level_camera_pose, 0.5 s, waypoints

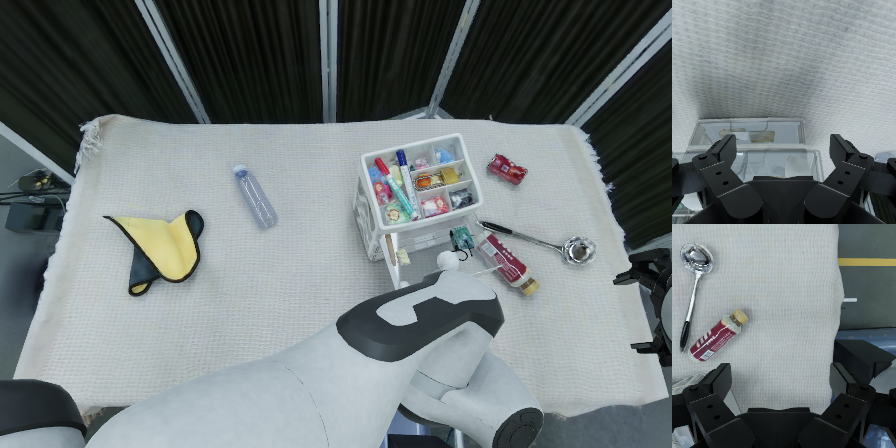R 432 533 72, 2 100 -2, -2 -2 -100, 85. L 160 715 117, -13 81 57, -97 0 -23, 82. Camera 852, 1 93 37, 100 -1 0
R608633268502600498498498400085 L540679279487581557403500477082

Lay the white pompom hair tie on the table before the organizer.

L543670273489588545403500476082
